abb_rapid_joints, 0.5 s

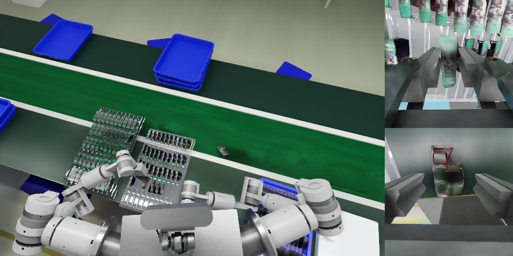R joints 128 -109 -142 -79 23 106 105, 113 -15 39, 0 1 -100, -43 -90 -1, 63. L joints 60 82 -45 -103 -35 104 -63, 323 228 96, -2 -10 -99, -17 -98 10, 22. Camera -84 -30 1399, 49 -2 -87, -5 -100 0
T_ROB_R: MoveAbsJ [127.8,-108.5,-142.1,-78.5,22.8,105.8,105.5], vmax, fine, tool0;
T_ROB_R: g_MoveTo 62.8;
T_ROB_L: MoveAbsJ [59.8,81.9,-45.4,-102.9,-35.3,103.8,-62.8], vmax, fine, tool0;
T_ROB_L: g_MoveTo 22.3;

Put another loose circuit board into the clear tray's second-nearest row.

T_ROB_R: MoveAbsJ [127.9,-108.8,-145.9,-75.3,24.2,101.6,105.8], vmax, fine, tool0;
T_ROB_R: g_MoveTo 64.4;
T_ROB_L: MoveAbsJ [61.5,81.9,-44.1,-98.9,-33.5,99.1,-60.9], vmax, fine, tool0;
T_ROB_L: g_MoveTo 16.6;
